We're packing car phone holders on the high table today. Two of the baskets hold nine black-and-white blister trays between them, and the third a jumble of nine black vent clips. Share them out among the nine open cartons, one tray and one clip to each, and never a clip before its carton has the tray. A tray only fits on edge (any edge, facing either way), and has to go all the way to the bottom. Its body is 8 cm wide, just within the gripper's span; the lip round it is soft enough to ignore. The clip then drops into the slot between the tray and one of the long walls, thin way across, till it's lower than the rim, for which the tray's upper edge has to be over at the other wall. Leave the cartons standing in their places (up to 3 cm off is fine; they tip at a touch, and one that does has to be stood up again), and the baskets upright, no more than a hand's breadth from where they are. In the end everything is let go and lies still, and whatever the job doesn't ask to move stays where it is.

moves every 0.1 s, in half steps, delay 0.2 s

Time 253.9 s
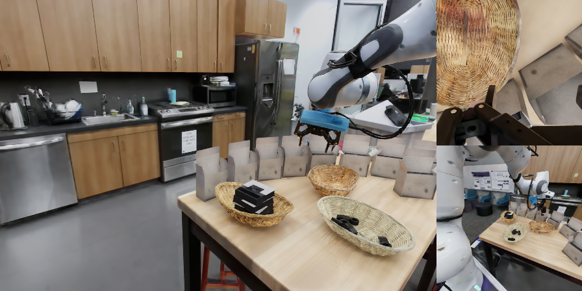C518 R584573454494598520412485545088e613473330

R387498415439520542500
R385502421437522538500
R383506426436524537500
R380506428434524533500
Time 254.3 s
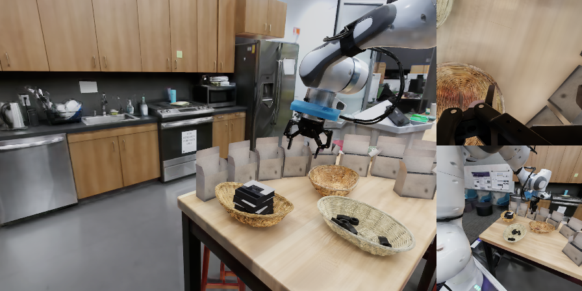C518 R568572437476596490418486556088e612475332

R381506430431526532500
R381504430430524531500
R382502432429524529500
R390506439434522524500
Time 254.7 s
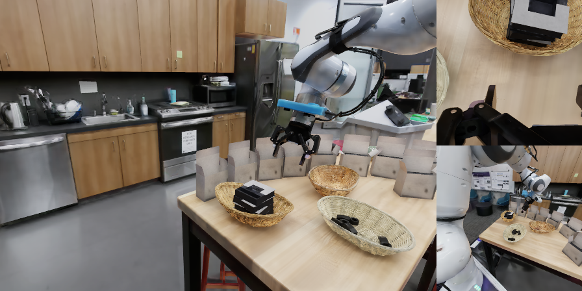C518 R549573420458581458425496567088e610480340

R399510447437520522500
R418512462448518517500
R435512476457516514500
R457510491471514509500
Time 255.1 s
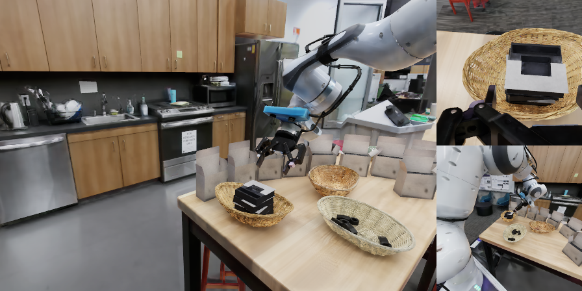C518 R536575409450563441428508569088e608485346

R471508504479512507500
R482500512486512503500
R486494516490512503500
R489490517492512502500
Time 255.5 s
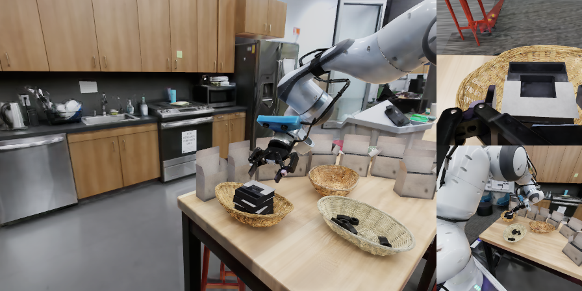C518 R532579406447555435429513569088e607489350

R489488517492512502500
R488488516492512502500
R488490516492512502500
R491492514494508501500
R494498510496506500500
